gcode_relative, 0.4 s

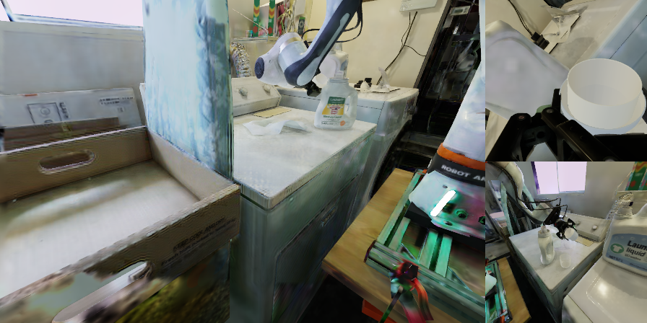R 516 -238 150, -17 -96 -21, -66 27 -70, 73. Camera 49 639 247, 66 -59 -46, -67 -74 -1

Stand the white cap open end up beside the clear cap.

G91 G1 X12.4 Y-15.1 Z-18.8 A7.0 B15.2 C4.0 S32.3
